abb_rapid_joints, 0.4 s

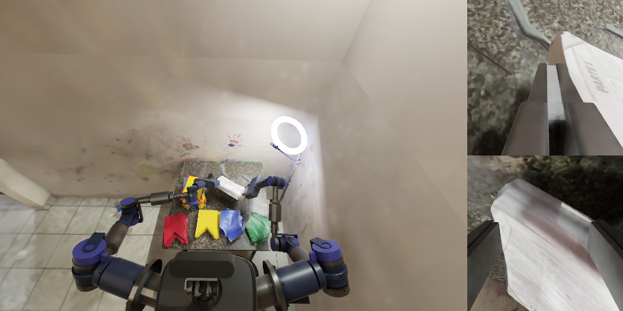R joints 127 -95 -71 -83 13 101 117, 568 -166 136, 25 43 -87, -92 38 -8, 51. L joints 32 70 -11 -84 -21 55 -78, 650 53 150, 62 -38 -68, -32 -92 22, 0. Camera -96 -66 1356, 63 -1 -78, 1 -100 2
T_ROB_R: MoveAbsJ [126.8,-94.6,-71.4,-83.0,12.6,100.6,116.8], vmax, fine, tool0;
T_ROB_R: g_MoveTo 50.9;
T_ROB_L: MoveAbsJ [32.2,69.7,-11.1,-83.5,-20.7,54.7,-78.3], vmax, fine, tool0;
T_ROB_L: g_MoveTo 0.0;

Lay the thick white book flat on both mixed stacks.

T_ROB_R: MoveAbsJ [128.4,-94.3,-73.3,-81.3,14.7,100.3,118.4], vmax, fine, tool0;
T_ROB_R: g_MoveTo 49.9;
T_ROB_L: MoveAbsJ [32.8,67.7,-12.2,-86.6,-20.5,56.1,-79.2], vmax, fine, tool0;
